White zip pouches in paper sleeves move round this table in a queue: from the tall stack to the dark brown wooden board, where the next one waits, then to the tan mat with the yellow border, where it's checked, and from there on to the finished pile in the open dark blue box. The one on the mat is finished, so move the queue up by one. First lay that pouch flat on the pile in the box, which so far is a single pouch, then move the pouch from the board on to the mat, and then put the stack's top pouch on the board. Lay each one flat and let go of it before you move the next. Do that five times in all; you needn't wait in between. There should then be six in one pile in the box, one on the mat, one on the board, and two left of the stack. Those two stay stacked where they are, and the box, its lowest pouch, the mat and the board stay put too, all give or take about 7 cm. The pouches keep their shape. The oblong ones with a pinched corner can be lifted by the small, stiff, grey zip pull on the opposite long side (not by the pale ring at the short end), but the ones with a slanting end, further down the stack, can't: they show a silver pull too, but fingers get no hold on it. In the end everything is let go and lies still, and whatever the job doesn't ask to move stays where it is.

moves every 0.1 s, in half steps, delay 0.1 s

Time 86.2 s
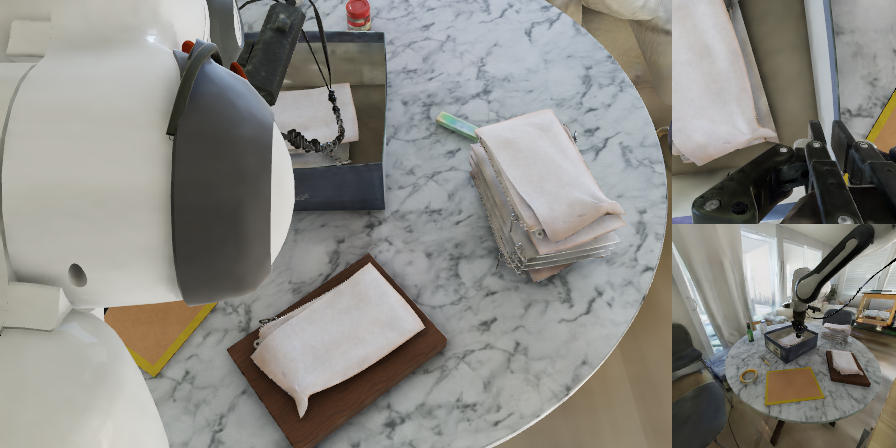C556 R451680403502600502478503403014e462560296

R503498402500486503500
R503498400500486503500
R505500390500484503500
R505498411501486502500
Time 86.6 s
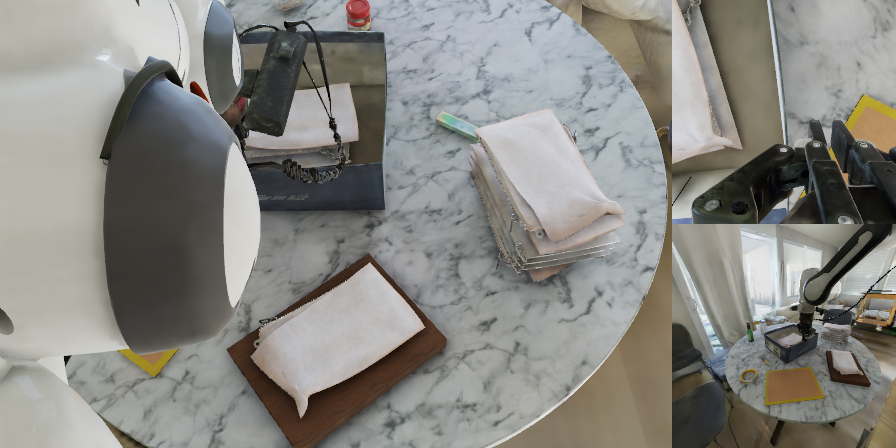C556 R452681391501600501483501401014e459556288

R505498408502486499500
R506498403503486500500
R505502393501484502500
R508498414503486500500
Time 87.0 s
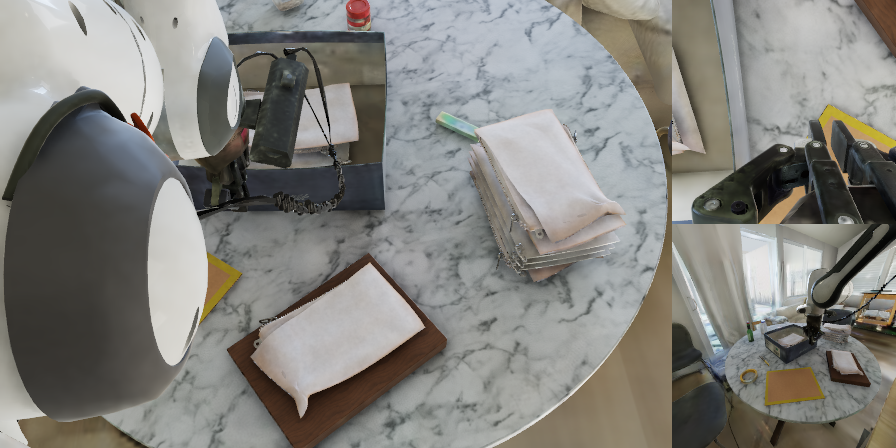C556 R453683380501600500489500401014e455552281

R511500411502486499500
R511504409502486499500
R512508403503486500500
R512504419503488500500
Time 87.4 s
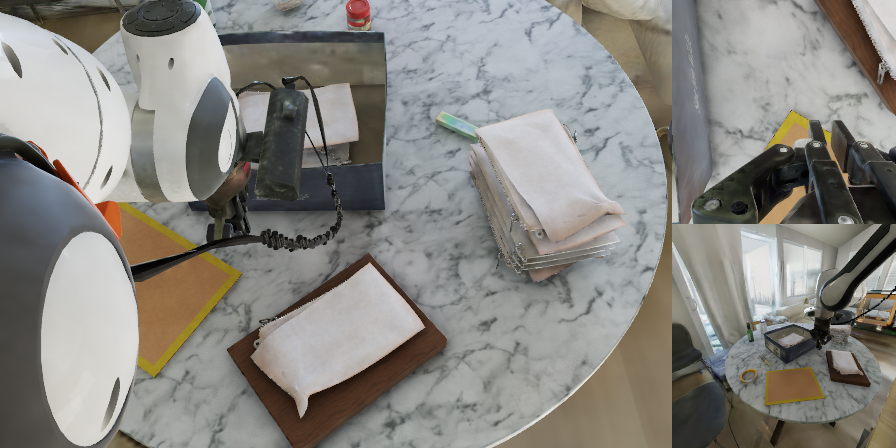C556 R454685368500600499494499400014e450550273

R510508428503488500500
R504510441504490499500
R501512449503490500500
R501512455503492500500
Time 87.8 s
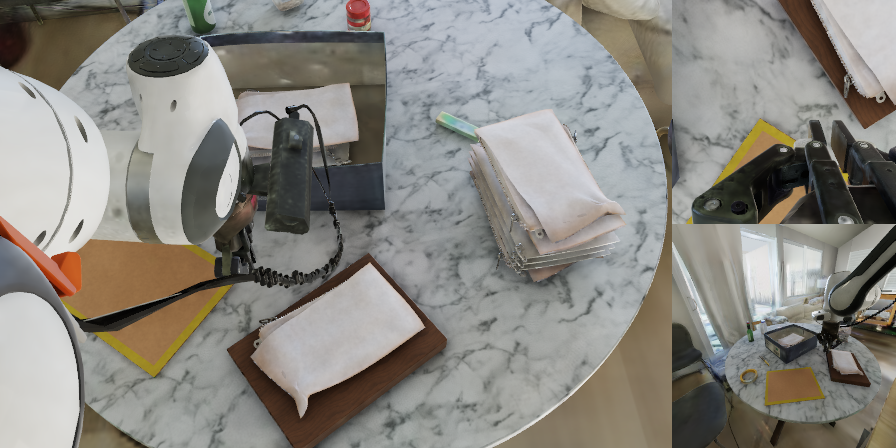C556 R456687359500600499498499400014e447549267

R499508462503492500500
R500506469503492500500
R498504470503494500500
R498504473504494502500
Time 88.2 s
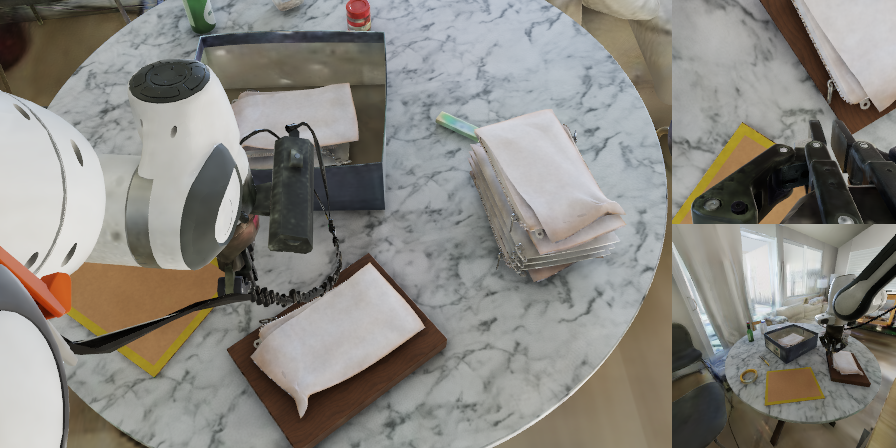C556 R456690355501600498500498400014e446549266

R498502473504494502500
R499502474504494502500
R499498480503494500500
R498496486
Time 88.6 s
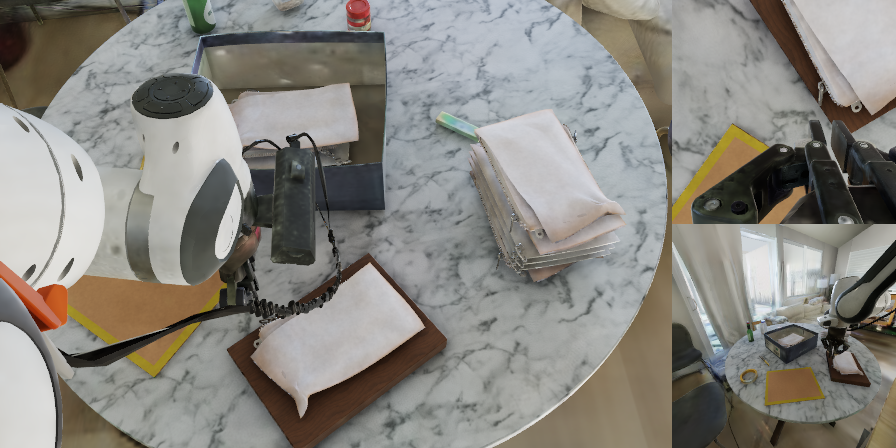C556 R456691352500600498501498400014e446549265

R497494490
R496494493
R498494491
R498494491
R498494491
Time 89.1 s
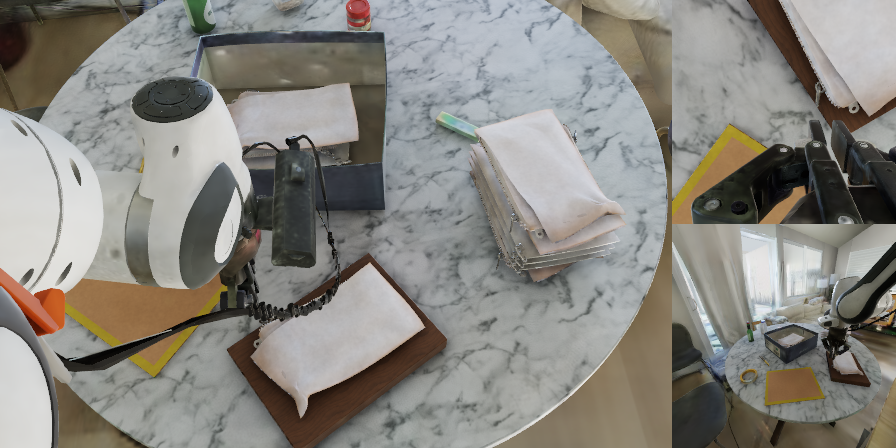C556 R456691351500600499502499400014e446549264

R498494494
R497496497
hold
hold
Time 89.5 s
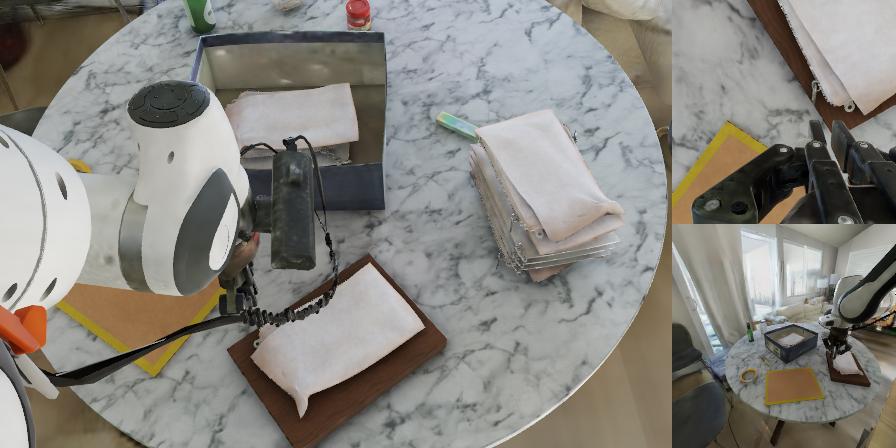C556 R456690350500600500503500400014e445549262

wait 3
R498514501
R497524503
R497546503
R500560503
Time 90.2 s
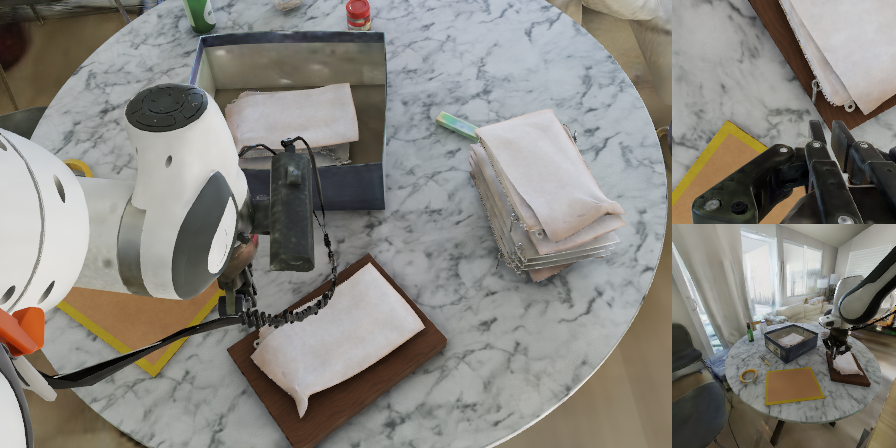C556 R456691350501600501504501400014e445549263

R503556503
R505556503
R505550506
R505542506
